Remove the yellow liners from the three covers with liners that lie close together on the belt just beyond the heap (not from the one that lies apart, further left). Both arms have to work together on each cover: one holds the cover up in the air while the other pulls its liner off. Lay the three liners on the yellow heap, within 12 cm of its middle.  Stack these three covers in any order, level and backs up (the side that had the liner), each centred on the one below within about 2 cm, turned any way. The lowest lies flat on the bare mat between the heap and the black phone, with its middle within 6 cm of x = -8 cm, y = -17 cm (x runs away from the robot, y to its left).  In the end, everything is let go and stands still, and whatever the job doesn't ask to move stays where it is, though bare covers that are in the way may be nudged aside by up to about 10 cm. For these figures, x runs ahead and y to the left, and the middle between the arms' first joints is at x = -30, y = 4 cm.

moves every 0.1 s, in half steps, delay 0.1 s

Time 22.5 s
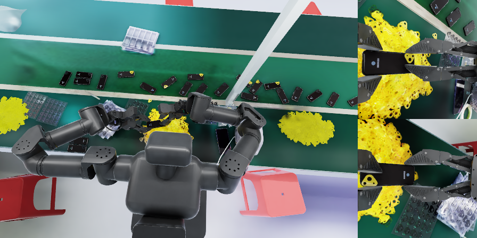C573 R471770324446584490483500599025e581717301 L454772319565576508518495402046e351691266

R502502502500500500495
R502496502500500500495
R504492500500500498495
R537466507500500500495
R569444512500500500495
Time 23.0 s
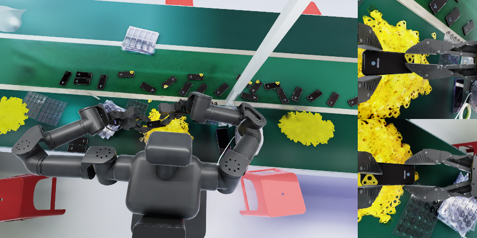C573 R472769324447584489483501598020e582716300 L455772319565575508517495402046e351691266

R548456516502502502508 L496502502
R511480507 L496502502
R495494494 L496502502
R496496496
R496496496
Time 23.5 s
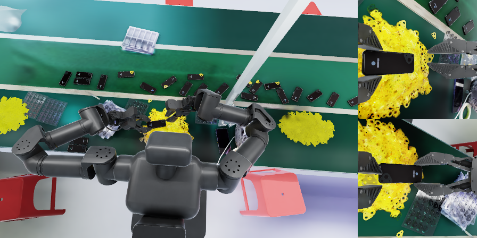C573 R480763326447584491484501599020e588711298 L455772319565576508517495402046e351691266

R498496496
R498498496
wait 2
R502514500e502500500
R508548499502498498500e509500491
R520592498e519500482
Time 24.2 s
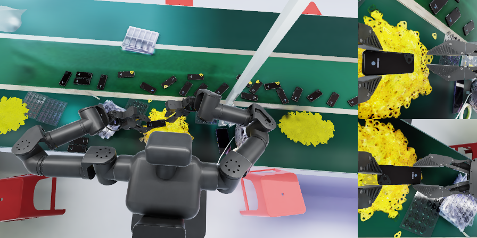C573 R480765326446584490483500598020e589711297 L455772319565576508517495402046e351691266

R531612489e524500476
R539608483e524500476
R531574483e515500485
R515534493e506500495
R506508503
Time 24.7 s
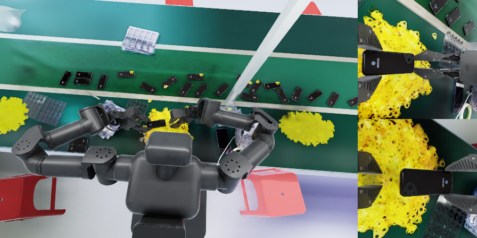C573 R485786323447584490482501598020e594712292 L455772319565576508517495402046e351691266

R503500506
R502500504
R502500504
R502500504
hold
R502500502500500498514
R500498502500500498512
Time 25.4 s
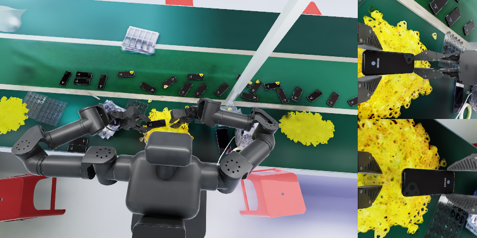C573 R486786323447584490482500598020e594711292 L455772319565576508517495402046e351691266

R498478500500500500537
R498462498500500500531
R498470502502500500522
R500488502502500500508
hold
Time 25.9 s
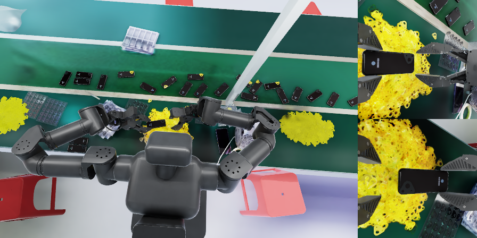C573 R486782323448585491483500598058e594710293 L455772319565576508517495402046e351691266

hold
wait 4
R513496533500510500500e502496500
R552482612500536500500e512486495
R606462698502564502500e521474488
R647440732505580506500e527468484
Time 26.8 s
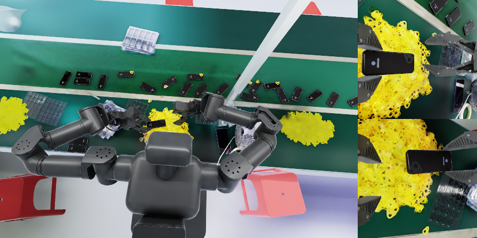C573 R493779338446584499500501600059e596708292 L455772319565576508517495402046e351691266

R654432701503574508500e525472482
R614446629503550506500e515480489
R549474554502520504500e506492495
R509496509
hold
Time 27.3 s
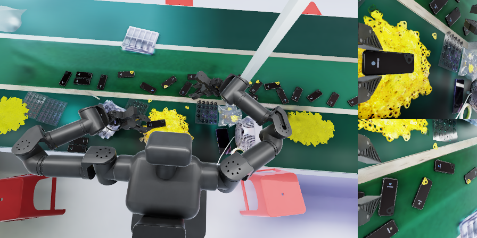C573 R518768372448582524542500591059e600703289 L455772319565576508517495402046e351691266

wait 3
L504502500e501504506
L516506503498504498490e504516520
L535512507498508496490e509532537
L551516512498510496490e517544553
L565522510497512494490e524552566
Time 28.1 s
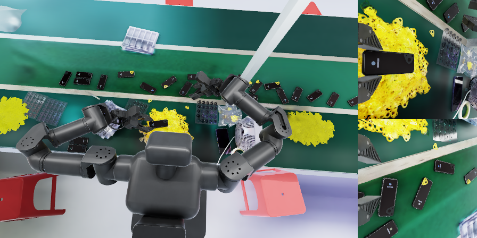C573 R518768372447582524542500591059e600703289 L459774320566575504514494401046e353696271

L581524511497516494490e535560577
L593528506497520494490e550564588
L606526501497524494490e562562593
L614528492498524496490e576558594
L621524485500526498490e590554590
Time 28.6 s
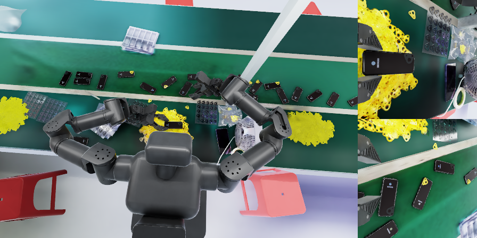C573 R518768372447582524542500591059e600703289 L483780321570571491496491400046e365711292

L622522477500526500490e600546586
L620520469502526500490e607538577
L613518464504526502490e608528567
L605514461504526504490e609520557
L595510460504524504490e604512545
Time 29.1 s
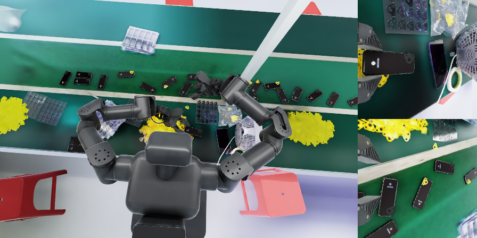C573 R518768372447582524542500591059e600703289 L514786313565572475472492404046e391721312

L581508463504520504490e591506534
L563508468504516504490e574502524
L546504476504512502490e556500515
L525504486504506502490e533500507
L510502495e512498503
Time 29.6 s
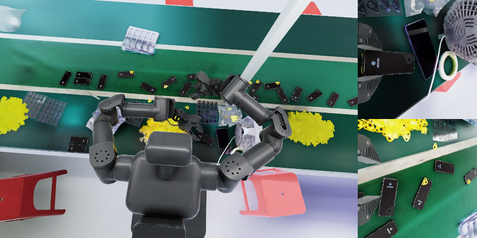C573 R518768372447582524542500591059e600703289 L531787304560574468458495409046e410723319

hold
hold
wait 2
L500508500
L500516500
L500520500
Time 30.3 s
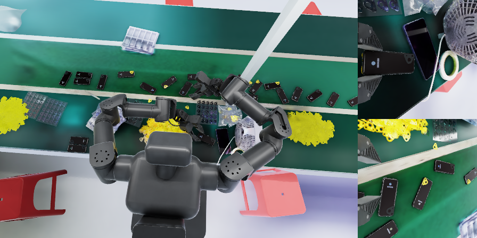C573 R518768372447582524542500591059e600703289 L532788304559575469458496409046e412723319

L500520498
L500514498
L500510496
L502506498
L500504498498502500514
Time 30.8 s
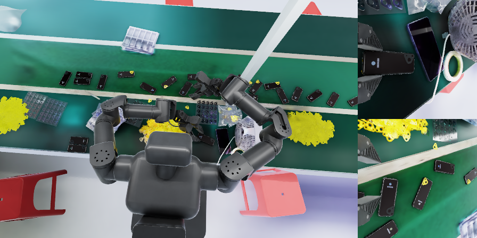C573 R518768372447582524542500591059e600703289 L532792305559575469458496409046e412725319

L500502498500502500512
L500490500500500500510
L502476498
L502466502
L502466504
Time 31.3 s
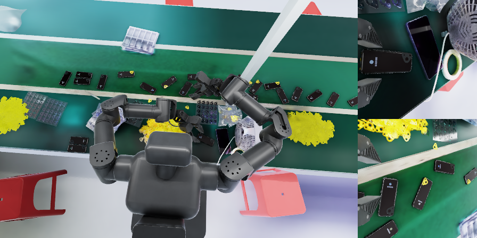C573 R518768372447582524542500591059e600703289 L532790304558575468457494410057e412724319

L502474502
L502486502
L500496502
hold
hold
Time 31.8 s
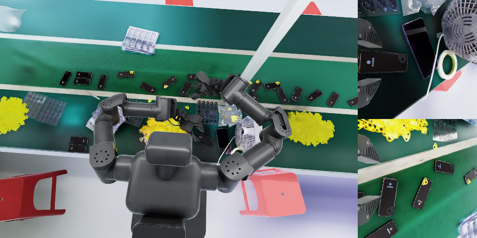C573 R518768372447582524542500591059e600703289 L532786304559575468457495410057e411722320

L496498547502486500500e488500497
L474502665502448498500e457500490
L418506802502404500500e424496479
L427506719502434502500e448496484
L370502734504426504500e442494479
L286502788502398504500e423492467
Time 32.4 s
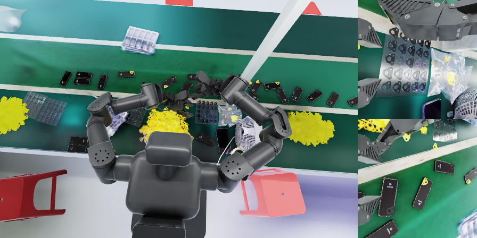C573 R518768372447582524542500591059e600703289 L518787351566575503508497400057e400721317

L318506719503426506500e442490475
L340498640502444502500e456492480
L365496604500452500500e464494481
L396500575500470504500e477494488
L489496509
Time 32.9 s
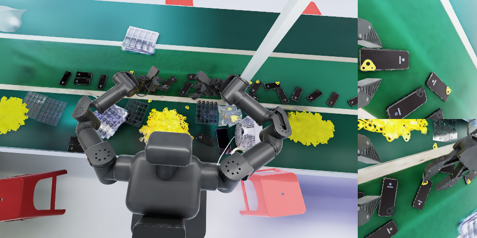C573 R518768372447582524542500591059e600703289 L475787397550577540563500422057e387719311

L506500495
hold
hold
L500510500
L500520498
L500524498
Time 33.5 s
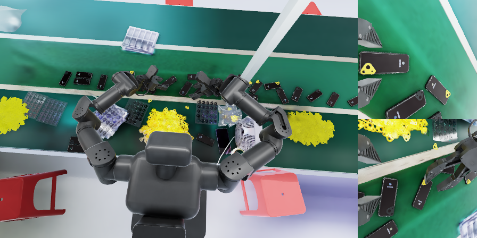C573 R518768372447582524542500591059e600703289 L474788398550576541563500423057e387720311

L500524498
L500520498
L500518498
L502514498
L502510498
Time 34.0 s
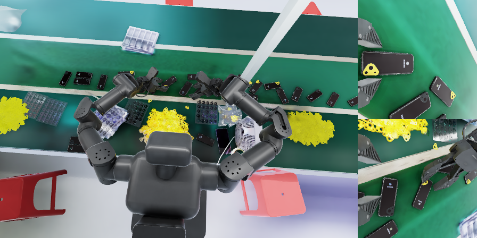C573 R518768372447582524542500591059e600703289 L474792397550577540563499423057e388721310

L500506498500500500460
L500504498500500500460
L500504500500500500460
L500502500500500502460
L500490498500500502460
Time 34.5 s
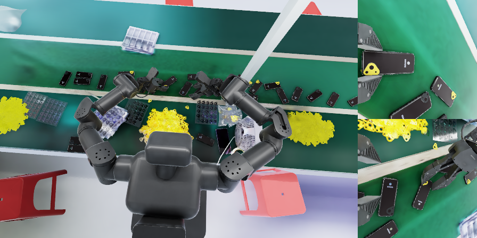C573 R518768372447582524542500591059e600703289 L474793397550576540563499423046e388722310

L500478498500500500460
L500470502
L501464506
L500476504
L500488504
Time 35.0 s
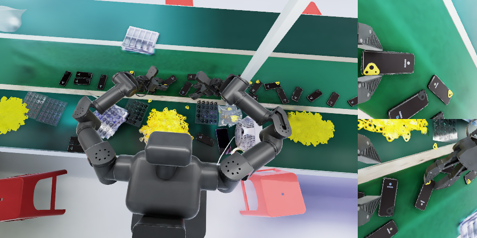C573 R518768372447582524542500591059e600703289 L474788397550577540563499423046e387720311

hold
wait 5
L503496494e496498498
L510486475502506502490e488494495
L518476448504516502490e475486488
L525470420504524502490e462480481
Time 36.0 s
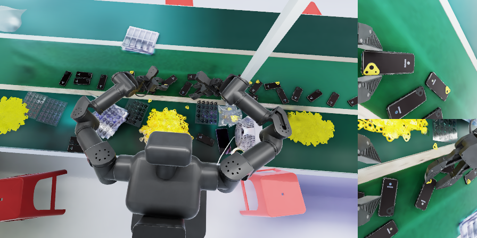C573 R518768372447582524542500591059e600703289 L475785394551576540561501421046e385718310

L529468393504528502490e456474476
L531466369504532500490e451472470
L525468349502534500490e449470466
L520472336498532502490e453468464
L518476334496532502490e457470466
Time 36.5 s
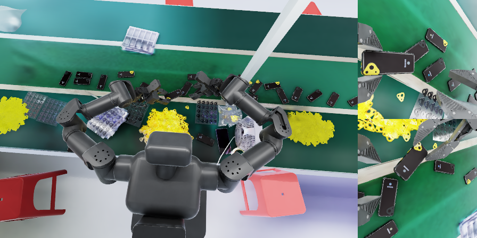C573 R518768372447582524542500591059e600703289 L481777363559576528539503408046e373712303

L510478343496530500490e461474465
L504482361496524500490e467478467
L503486391498518500490e476484474
L502492432498512500490e486490483
L500500472e493496493
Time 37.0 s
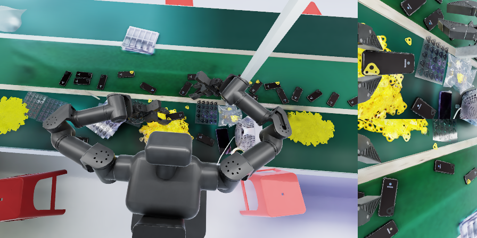C573 R518768372447582524542500591059e600703289 L483772330563577513519501402046e365706295

L499502494
hold
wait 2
R489498489500494500500e502498498
R464496455503476506500e511496489
R436492407505452512500e522492474
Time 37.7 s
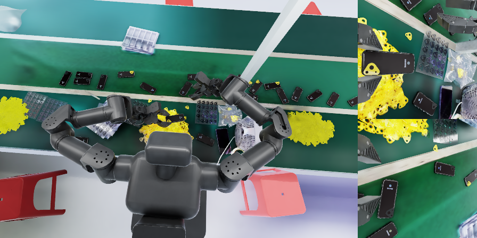C573 R516768369446581522537500593059e601703288 L483772328563577512518501402046e365706295

R430496360505438512500e527490466
R437496331503434510500e527490462
R456496337499440508500e523492466
R476498390499460506500e514494479
R492500455498484502500e505496492
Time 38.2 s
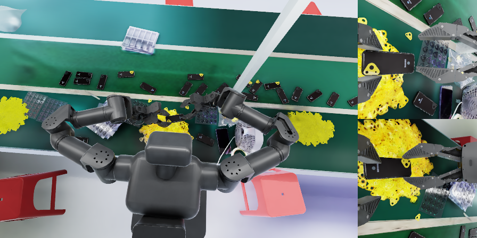C573 R501766334434575491487500599059e606701281 L483772328563577512518501402046e365706295

R499498492
hold
hold
hold
R496512500e498504500
R494536497e496514502
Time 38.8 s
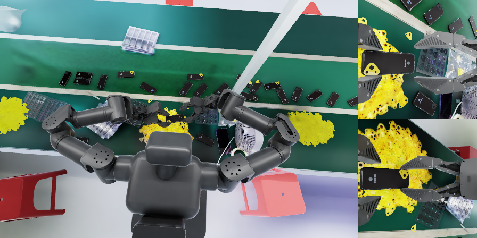C573 R501767331434574488482500598059e607701280 L483772328563577512517501402046e365706295

R493544491498502502500e494518501
R495528490e498510500
R498510496
hold
hold
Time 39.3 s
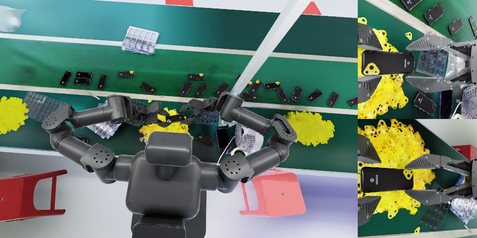C573 R500773330434574488483501599059e606703280 L483772328563577512517501402046e365706295

hold
R500498500500500500460
R500500500500500500460
R500500500500500500460
R500500500500500500460
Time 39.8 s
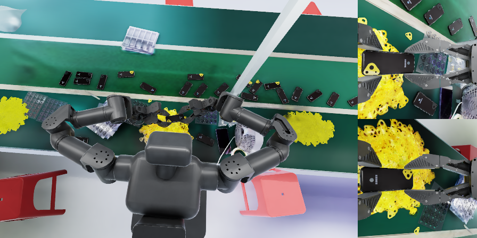C573 R499772330433574488483500599046e606703280 L483772328563577512518501402046e365706295

R500500500500500500460
R500500500500500500460
L500500500500500500514
L500498500500500500512
L500488500500500500509
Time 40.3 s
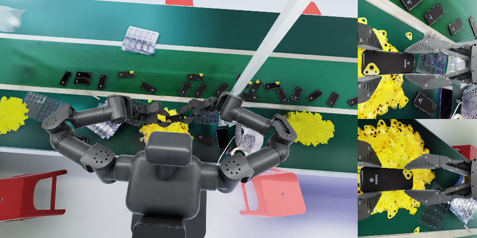C573 R499773330433574488483500599046e606703280 L483772327563577512518501402050e365705295

L500476500
L501474494501500506478
L503478488499500512478
L507480487499502510483
L504486500502500504493
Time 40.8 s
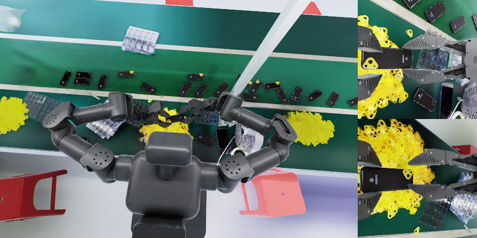C573 R499773330433574488483500599046e606703280 L484767325559580510517499402038e367704298

L500496504
hold
hold
hold
L498512500
L498524500
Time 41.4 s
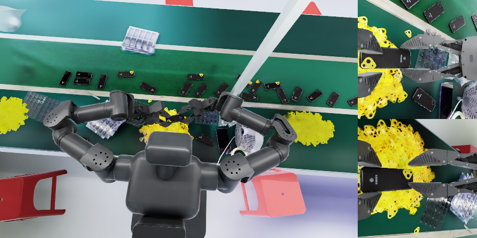C573 R499773330433574488483500599046e606703280 L484766325558581511518501402034e368704300

L498524496496500498500
L498516496
L498510500
L500506498500500502495
L498506498500500502495
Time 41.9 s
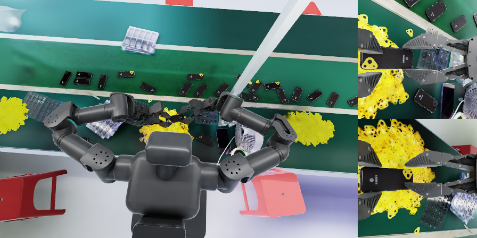C573 R500773330434574488483501599046e606703280 L484770325559580510518500402033e367705299

L498504498498500500495
L498504498498500500495
L498504496498500500495
L500504496498500500495
L500504496498500500495
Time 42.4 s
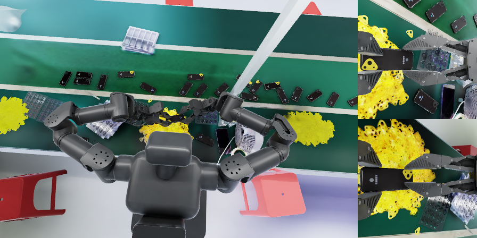C573 R500773330434574488483501599046e606703280 L484770326559580511518500402027e367705299

L500504496500502500495
L498498496500502500495
L498490498500500500495
L490484497500500500495
L482478502502500500495
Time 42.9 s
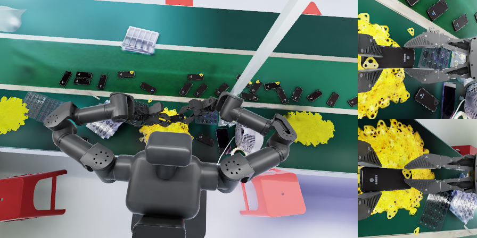C573 R499772330433574488483500599046e606703280 L483770324559581509517498402021e367705298

L478476504502500500495
R502504498 L478474506504500500495
R502504498 L478474506504500500495
R502504498 L480474506504500500508
L481474508
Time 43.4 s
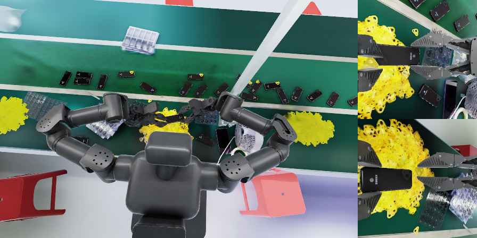C573 R499772330433574489483500599046e606703280 L477766322558581508517498402020e363701293

L487480507
L495488508
L501492508
L503492508
L503492508
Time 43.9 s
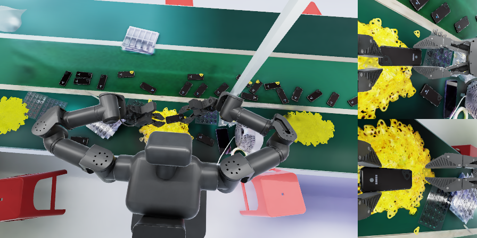C573 R499772330433574489483500599046e606703280 L475764322558581508517498402020e361699291

L503492510
L501494508
L500496504
hold
hold
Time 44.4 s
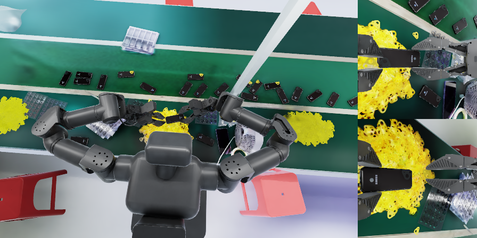C573 R499773330433574488483500599046e606703280 L475763323558581510517499402020e361699291

hold
L499512506500498498500e498504496
L492544519500496498500e495510490
L478590520e495518484
L464616507e494522480
L459616488494500505500e492520479
L468584479494502505500e495514484
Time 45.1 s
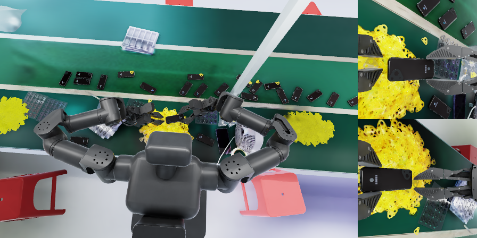C573 R499773330433574488483500599046e606703280 L471779328559580512518501402020e360702288

L487538485e497506492
L495512494
L498504498
L498504498
L498504498
L498504498
L500500498500500500514
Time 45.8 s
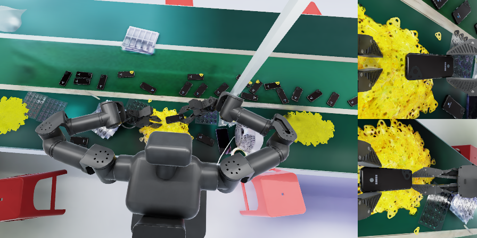C573 R499773330433574488483500599046e606703280 L468787326558581510517500402020e359704286

L500498500500500500513
L500486500500500500534
L500474500500500500528
L502466504502500500520
L502476504502500500508
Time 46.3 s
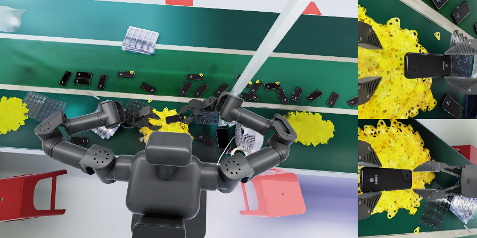C573 R499773330433574488483500599046e606703280 L468784326558581509518499402053e359703286

L502490504
hold
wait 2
R502502498502502500490e502498496
R507510493506508499490e512496481
R513516485510518501490e523494460
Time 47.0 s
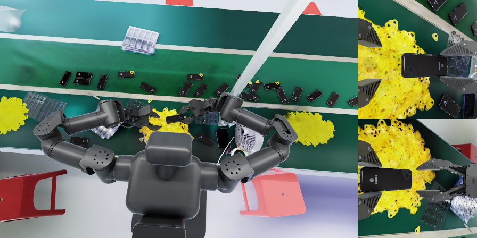C573 R500773330433574491485499599046e607702278 L468782326558581510518499402057e359702286

R520518474510526503490e531488439
R525516464512530503490e534482427
R527508460514532503490e531478423
R526500458512532503490e525474423
R523494460510528503490e520474432
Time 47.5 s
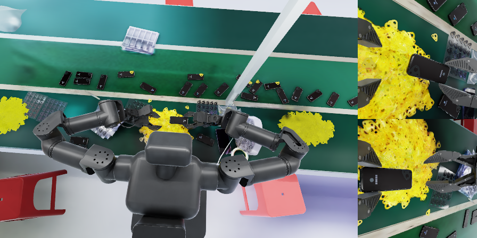C573 R505776326433572516509486599046e614699265 L468782326558581510518500402057e359702286

R517490466506522503490e513478447
R510490477504514502490e507484467
R503494488e503492486
R498498496
R498496502
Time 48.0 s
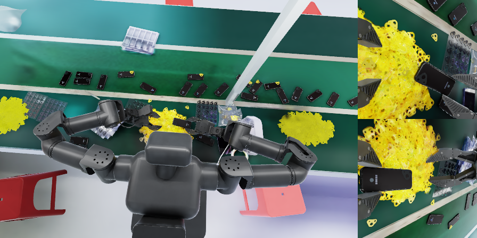C573 R510775320436570532526481595046e617694253 L468782326558581510518500402057e359702286

R498496502
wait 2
R502502496498504504490e501498494
R508514481497514510490e504494476
R525530460491530515490e506486455
R547544438485544517490e505474441
R568546424481554516490e505458437
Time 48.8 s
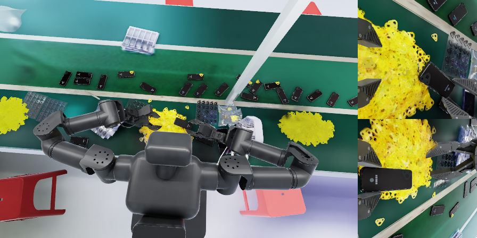C573 R513777317436565542543485589046e617692247 L468782326558581510518500402057e359702286

R593546414479560510490e501442444
R608540408478560504490e498434456
R610534408478556498490e496434472
R595524419482544496490e495444486
R559514443488526497490e495464494
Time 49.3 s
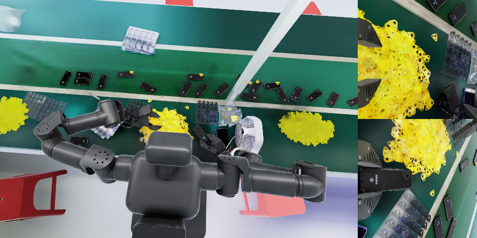C573 R538785299460569561583498556046e617679236 L468782326558581510518500402057e359702286

R526508472494510499490e498484498
R505504492
hold
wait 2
R502518498
R500532500
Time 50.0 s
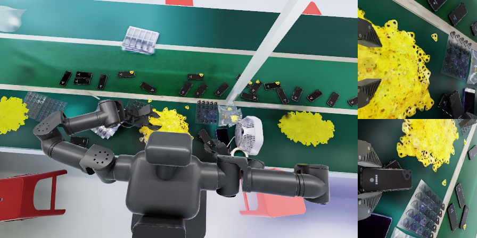C573 R543786294466571561587499550046e617676236 L468782326558581510518500402057e359702286

R500526498
R498512500
R500506500
R500504500498500500514
R500502500498500500512
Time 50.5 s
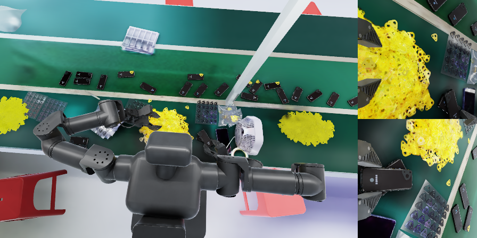C573 R543791294465571561587499550046e617680237 L468782326558581510518500402057e359702286

R500488500500500500510
R500474502
R500466502
R500464502
R500478502
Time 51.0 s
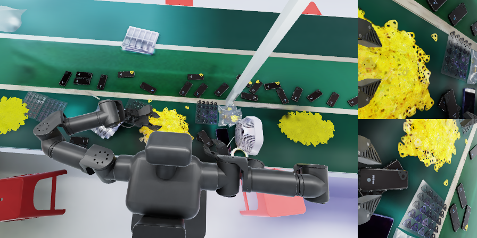C573 R543787294465572560587500550057e617676236 L468782326558581510518500402057e359702286

R500494502
hold
hold
R498498522504500500500e502512502
R495494579512502501500e507538509
R487478652524504504500e508570525
